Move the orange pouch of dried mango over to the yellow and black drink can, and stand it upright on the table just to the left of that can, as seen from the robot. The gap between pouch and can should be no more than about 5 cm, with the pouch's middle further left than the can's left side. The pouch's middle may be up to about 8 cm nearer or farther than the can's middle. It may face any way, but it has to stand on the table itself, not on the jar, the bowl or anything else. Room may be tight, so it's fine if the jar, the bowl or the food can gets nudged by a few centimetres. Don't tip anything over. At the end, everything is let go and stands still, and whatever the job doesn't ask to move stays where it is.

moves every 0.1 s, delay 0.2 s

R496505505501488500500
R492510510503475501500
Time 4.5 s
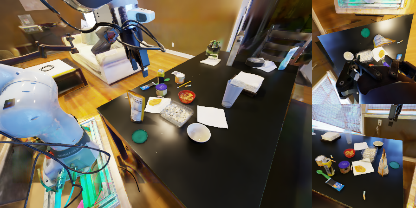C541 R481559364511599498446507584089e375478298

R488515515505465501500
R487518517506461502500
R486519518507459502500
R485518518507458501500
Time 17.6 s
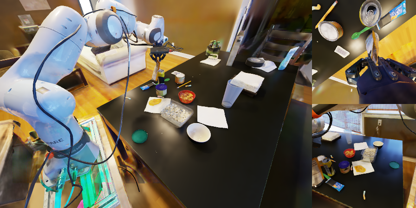C541 R500606504498597526400499495022e440521386

R500503500
R499503499
R499503499
R499503499
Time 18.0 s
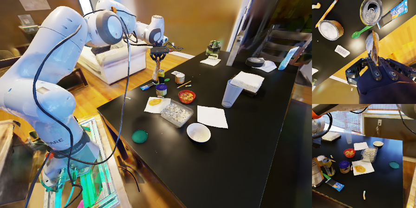C541 R501606505498596526400500495022e440522387

R499503499
R500503499
R500503498
R500503498
R500502498499499500540
R500501498499499500540
R500500497499499500540
R500496498499500500540
R500486497499500500540
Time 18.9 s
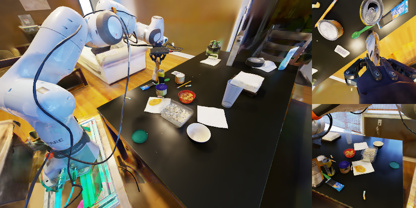C541 R500607505498597526400500495037e440522387

R501475496500500499537
R501457492500500499527
R502441487500500499518
R501429482500500500508
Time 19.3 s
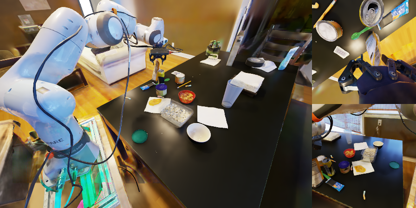C541 R500608504498597526400500494076e440522387

R499423475
R497440476
R497460479497500501500
R497478483497500501500
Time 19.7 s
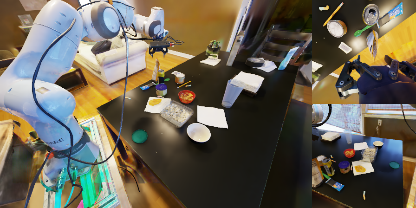C541 R502592504500596528400501494089e440515384

R497488486497501501500
R498489488
R498487490
R498485491
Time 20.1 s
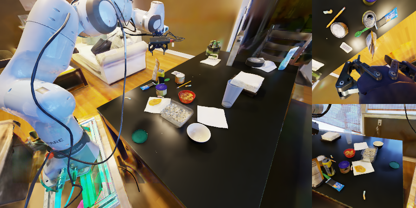C541 R501588501499596527400501494089e439511382

R498487493
R499492495
R500498498
R500502500
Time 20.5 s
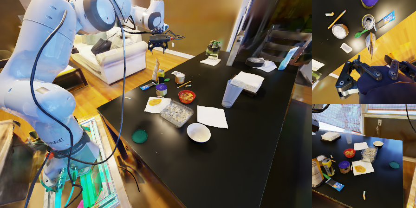C541 R501585499499597526400500494089e438509381

R501504501
R501503502
R501501503
R501500504
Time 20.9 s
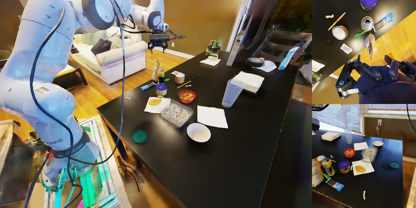C541 R500584498498597525400500495089e438508380

R501500504
R501500504
R501500504
R501500504
R501500504
R501501504
R501501503
R501502503
R501502502
R501501502
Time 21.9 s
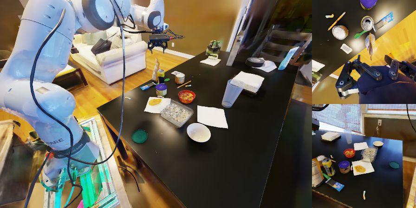C541 R500584498498597525400500495089e438508380

hold
hold
hold
hold
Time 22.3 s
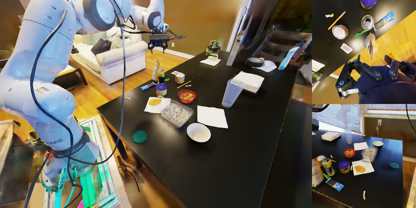C541 R501585499499597525400500495089e438509381

done
